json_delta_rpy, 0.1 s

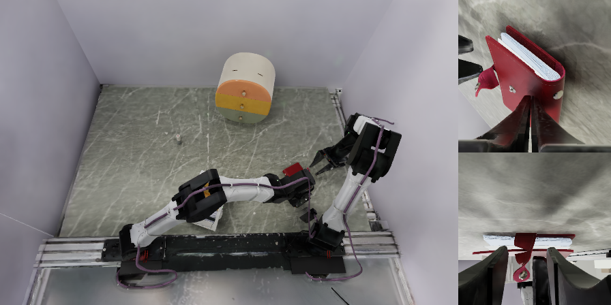R 291 -366 26, -21 42 -88, -90 -44 0, 36. L 228 -279 31, 30 -62 -72, -31 65 -69, 0. Camera -175 35 938, 51 -5 -86, -3 -100 4

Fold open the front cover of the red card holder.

{"right": {"position": {"x": -0.6, "y": -0.2, "z": -0.1}, "grip": 0.40}}
